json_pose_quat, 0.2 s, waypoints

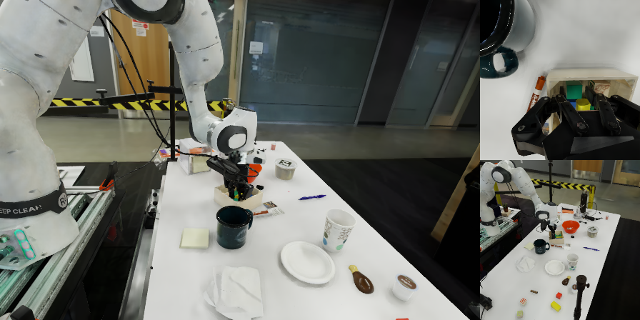R 505 220 36, 0 0 -100, -56 83 0, 42. Camera 355 -509 531, 18 90 -40, 98 -16 9
{"arm": {"position": [0.505, 0.220, 0.036], "rotation": [0.000, -0.293, 0.956, 0.000], "gripper": 0.042}}

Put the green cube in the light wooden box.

{"arm": {"position": [0.507, 0.223, 0.078], "rotation": [-0.002, -0.292, 0.956, -0.002], "gripper": 0.081}}
